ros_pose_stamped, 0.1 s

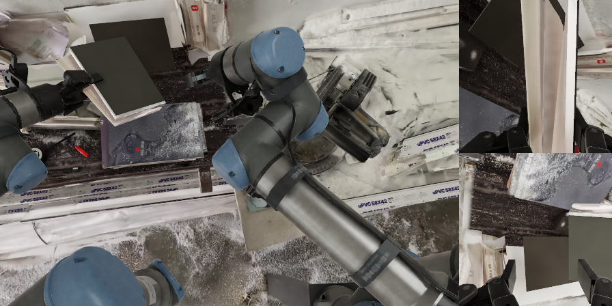R 580 71 349, 35 39 -85, -43 87 23, 63. L 603 349 269, 62 -58 -53, 29 -45 84, 43. Camera 182 68 1030, 29 -7 -95, -3 -100 7
right_pose: {position: {x: 0.5797, y: 0.0714, z: 0.3493}, orientation: {x: -0.192, y: 0.943, z: 0.165, w: 0.218}}
right_gripper: {position: 0.0627}
left_pose: {position: {x: 0.6030, y: 0.3493, z: 0.2692}, orientation: {x: 0.823, y: 0.292, z: 0.221, w: 0.434}}
left_gripper: {position: 0.0426}

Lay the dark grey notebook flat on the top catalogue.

right_pose: {position: {x: 0.5799, y: 0.0715, z: 0.3491}, orientation: {x: -0.192, y: 0.942, z: 0.165, w: 0.218}}
right_gripper: {position: 0.0624}
left_pose: {position: {x: 0.5756, y: 0.3167, z: 0.2616}, orientation: {x: 0.781, y: 0.430, z: 0.230, w: 0.391}}
left_gripper: {position: 0.0024}
